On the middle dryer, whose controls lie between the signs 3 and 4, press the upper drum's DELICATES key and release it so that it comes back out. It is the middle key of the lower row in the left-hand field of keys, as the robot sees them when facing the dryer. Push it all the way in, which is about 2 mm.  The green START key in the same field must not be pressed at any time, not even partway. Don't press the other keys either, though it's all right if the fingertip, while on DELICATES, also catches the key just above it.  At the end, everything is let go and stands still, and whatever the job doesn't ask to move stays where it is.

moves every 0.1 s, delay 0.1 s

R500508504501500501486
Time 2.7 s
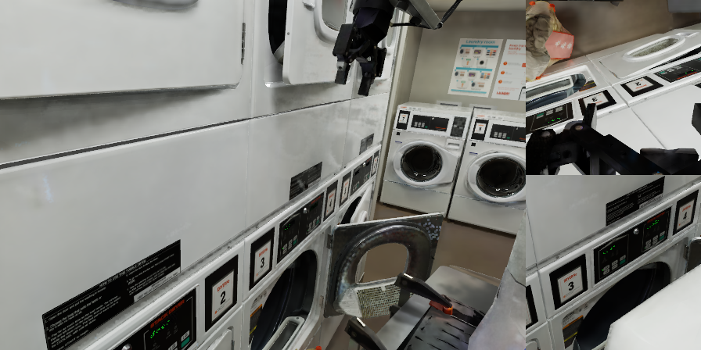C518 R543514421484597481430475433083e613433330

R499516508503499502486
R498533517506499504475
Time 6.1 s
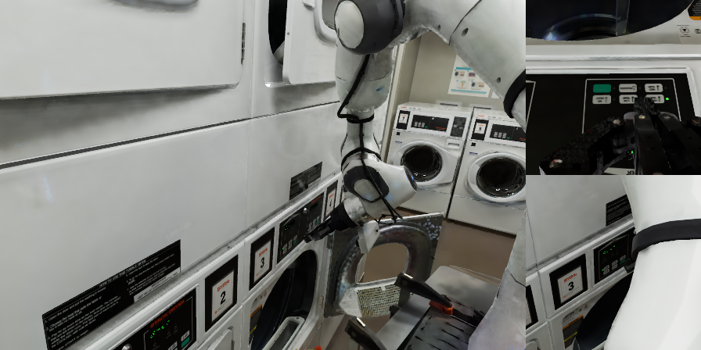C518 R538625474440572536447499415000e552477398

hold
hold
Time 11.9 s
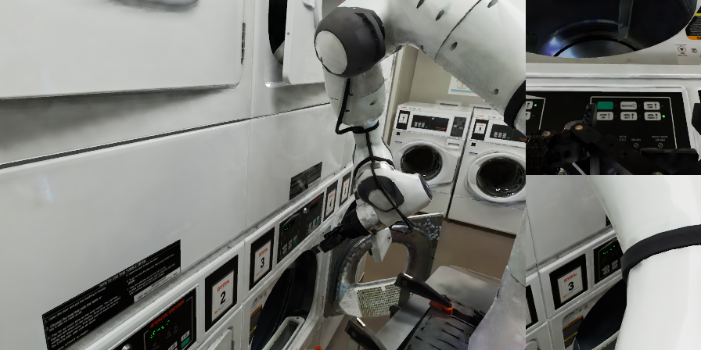C518 R546628470441571537448501415083e543483395

R500503502
R500503502
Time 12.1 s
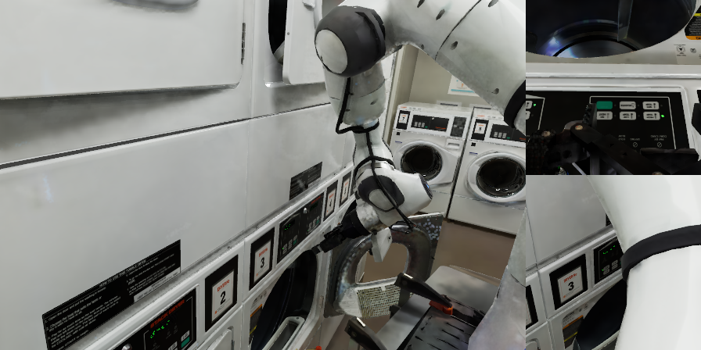C518 R545628470441571537448501415083e543483395

R500503502
R500503502
R500503502
R500503502
R500503502
R500503502
R500503502
R500503501
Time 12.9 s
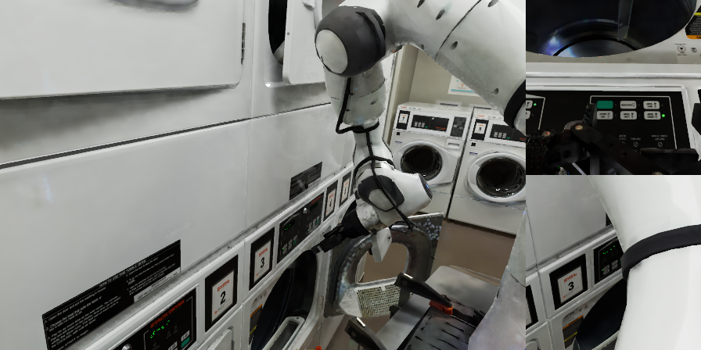C518 R545628470440571537448501415083e543483395

R501503500
R501502500
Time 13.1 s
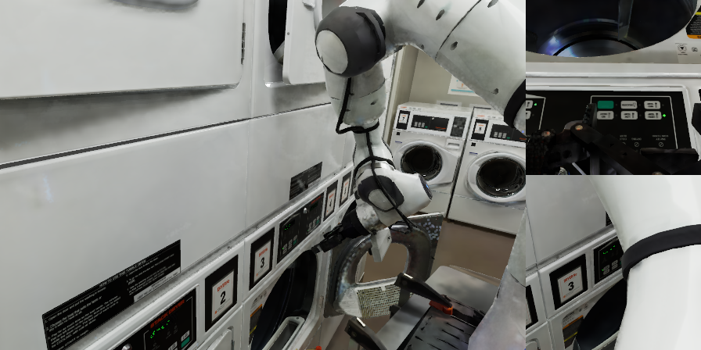C518 R545628470440571537448500415083e543483395

hold
hold
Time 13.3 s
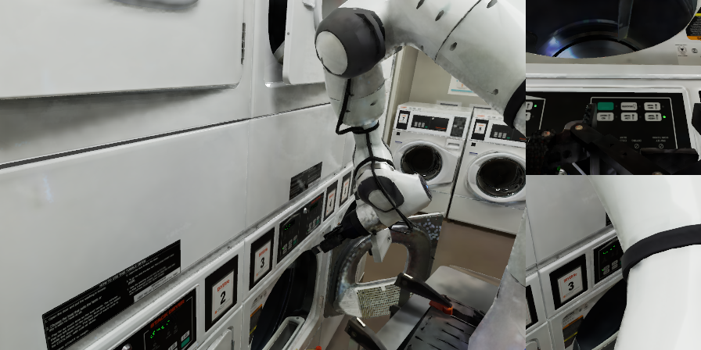C518 R546628470440571537448501415083e543483395

hold
hold
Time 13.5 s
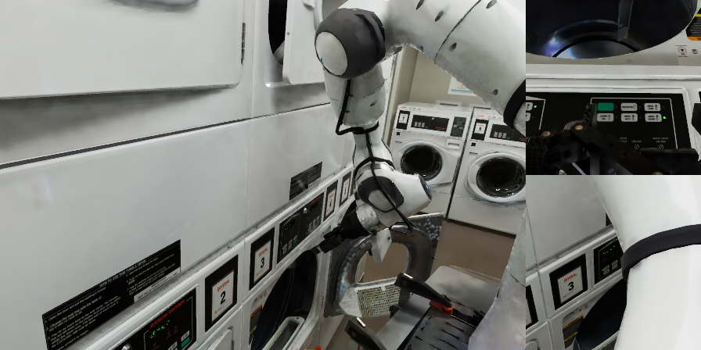C518 R545628470440571537448501415083e543483395

hold
hold
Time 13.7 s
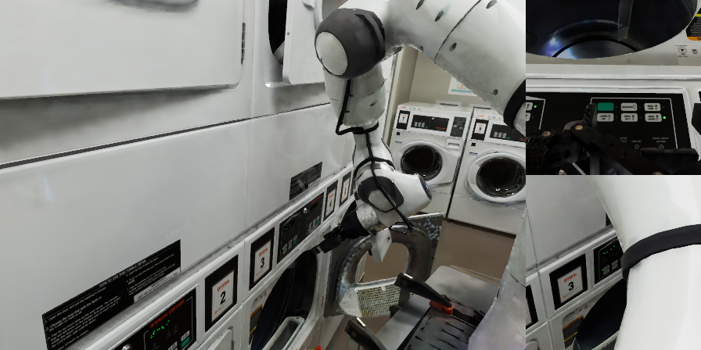C518 R545628470440571537448501415083e543483395

hold
hold
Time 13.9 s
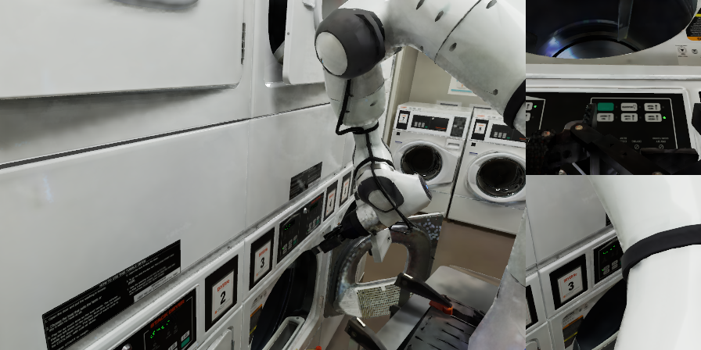C518 R545628470440571537448501415083e543483395

hold
hold
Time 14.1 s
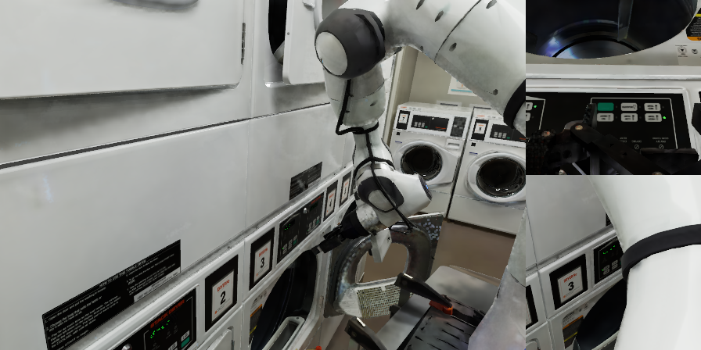C518 R545628470440571537448501415083e543483395

hold
hold
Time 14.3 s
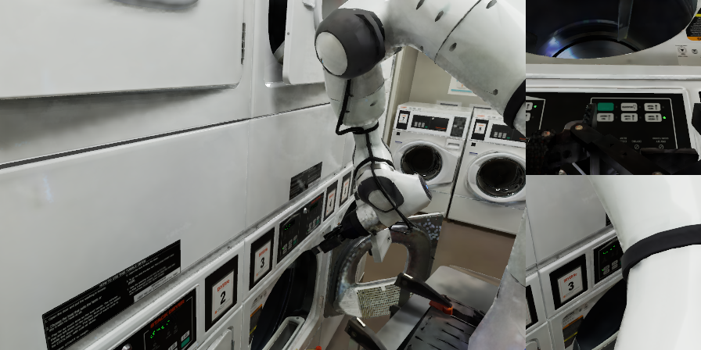C518 R545628470440571537448501415083e543483395

hold
hold
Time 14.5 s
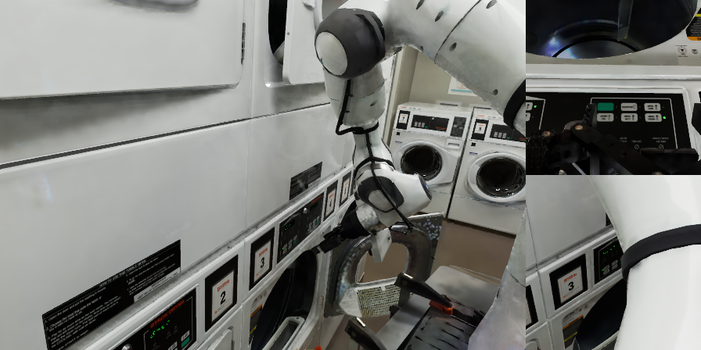C518 R545628470440571537448501415083e543483395

done
